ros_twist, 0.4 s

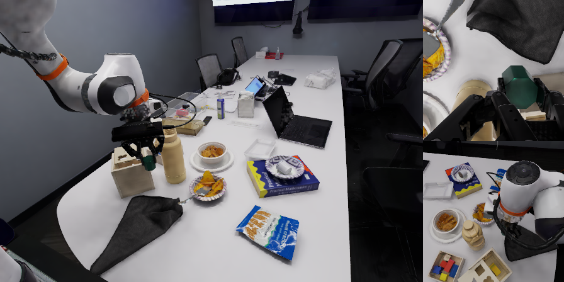R 447 56 207, 2 2 -100, -59 81 0, 37. Camera 22 -399 620, 77 38 -52, 41 -91 -6

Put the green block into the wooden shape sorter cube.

twist: {linear: {x: 0.029, y: 0.119, z: -0.005}, angular: {x: 0.01, y: 0.01, z: 0.17}}
gripper: {position: 0.000}
